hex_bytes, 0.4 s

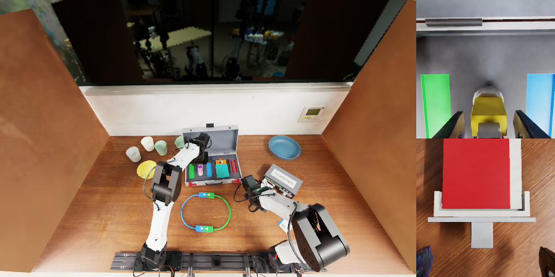R 250 843 341, 34 87 36, 74 -1 -68, 77. L -67 811 552, -2 96 28, 100 0 7, 37. Camera 878, -2 74 68, 100 2 0

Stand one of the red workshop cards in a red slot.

92E80562E7D77DA7DB2BF8398007328008008009B4
